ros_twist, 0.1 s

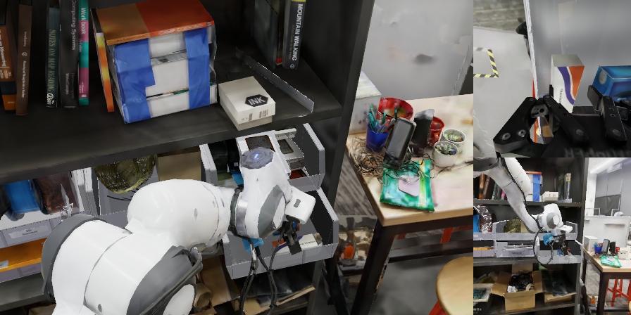R 608 -98 38, 23 -20 -95, 76 65 5, 60. Camera -135 -309 1013, 67 33 -67, 44 -90 0

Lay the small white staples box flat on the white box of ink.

twist: {linear: {x: 0.003, y: -0.004, z: 0.005}, angular: {x: 0.00, y: 0.00, z: 0.00}}
gripper: {position: 0.059}
